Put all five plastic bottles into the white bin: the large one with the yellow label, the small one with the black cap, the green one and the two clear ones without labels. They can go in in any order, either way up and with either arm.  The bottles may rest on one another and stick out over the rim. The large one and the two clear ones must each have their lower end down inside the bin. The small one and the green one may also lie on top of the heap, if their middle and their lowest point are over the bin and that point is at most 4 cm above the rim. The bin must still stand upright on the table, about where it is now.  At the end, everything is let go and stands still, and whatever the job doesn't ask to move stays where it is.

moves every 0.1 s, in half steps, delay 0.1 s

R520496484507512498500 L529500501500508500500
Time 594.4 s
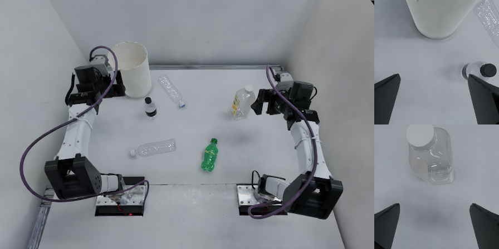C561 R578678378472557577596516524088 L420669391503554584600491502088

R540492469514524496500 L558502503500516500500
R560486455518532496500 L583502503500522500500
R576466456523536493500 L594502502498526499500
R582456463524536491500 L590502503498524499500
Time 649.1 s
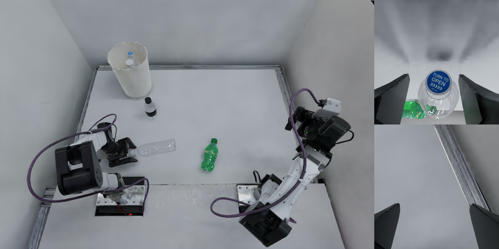C561 R612670354525539589596505471088 L436731336524597505478501597064

L503506510
L504506508
L504506508
L504506506
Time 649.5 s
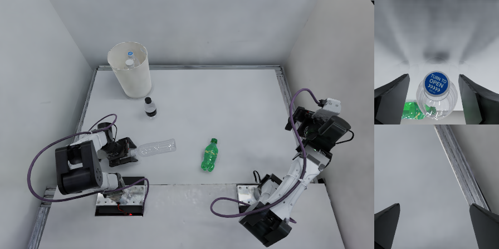C561 R612670354525539589596505471088 L436731337524597506478500597064

L503504505
L501502504
hold
L499500502500500500460
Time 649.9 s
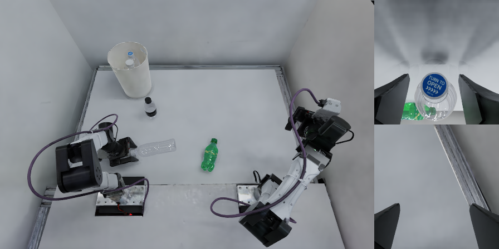C561 R612670354525539589596505471088 L436732338524597506478499598064

L500500500500500500460
L500500500500500500460
L500500500500500500472
L500500500500500500473
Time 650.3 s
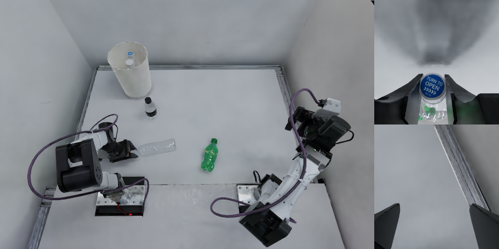C561 R612670354525539589596505471088 L436732338524597506478499597028

L500500500500500500473
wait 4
L499470504508504507490
L497442509516508516490
L492416516524510523490
L485402525528510529490
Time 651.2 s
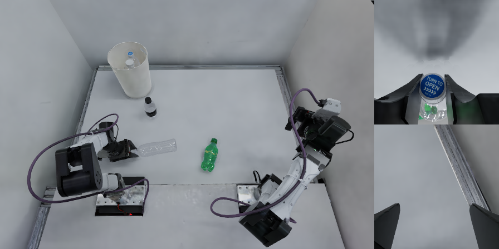C561 R612670354525539589596505471088 L437729338522597510481495598028

L478402533526506530490
L475408531524504529490
L473410531522504529490
L471410535525504527490
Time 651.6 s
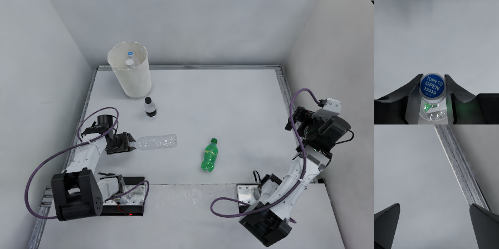C561 R612670354525539589596505471088 L436715343513596524487478597028

L471406541526504528490
L470404545528504529490
L470404545529504527490
L467402546529506527490
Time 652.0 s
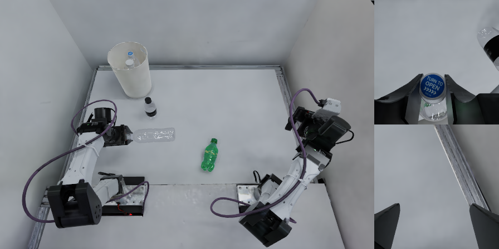C561 R612670354525539589596505471088 L434703349504594535492466594028

L467402548531508527490
L468400550531508527490
L468400550532508530490
L469398553532508530490
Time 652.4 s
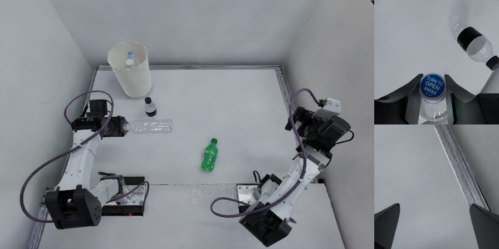C561 R612670354525539589596505471088 L431691355498589546497454589028

L467398554532506530490
L466398558532506530490
L465398560530504529490
L466396562532504530490
